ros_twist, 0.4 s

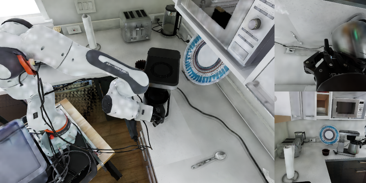R 406 -410 151, 65 -34 -68, 43 90 -5, 18. Camera 39 -602 873, 43 44 -79, 71 -70 0

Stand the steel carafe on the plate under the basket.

twist: {linear: {x: 0.022, y: 0.015, z: 0.001}, angular: {x: 0.00, y: 0.00, z: 0.00}}
gripper: {position: 0.000}
